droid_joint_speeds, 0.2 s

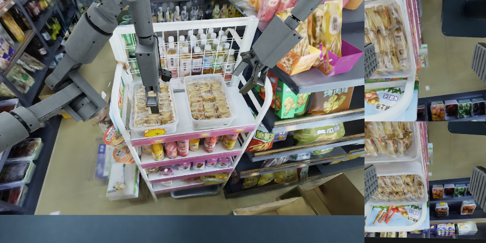R joints -13 42 33 -89 108 78 140, 505 -187 296, -3 42 -91, -100 -5 0, 81. L joints 3 104 -65 -76 -60 132 2, 449 79 268, -1 0 -100, -100 -4 1, 81. Torso joints 372. Base. Head 0 52. Camera 56 -6 666, 62 0 -79, 0 -100 0

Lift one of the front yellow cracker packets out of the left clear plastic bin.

[0.00, 0.00, 0.00, 0.00, 0.00, 0.00, 0.00, 0.00, 0.00, 0.00, 0.00, 0.00, 0.00, 0.00, 0.00, 0.00, 0.000, 0.040, -0.032, 0.05, 0.00, 0.00]
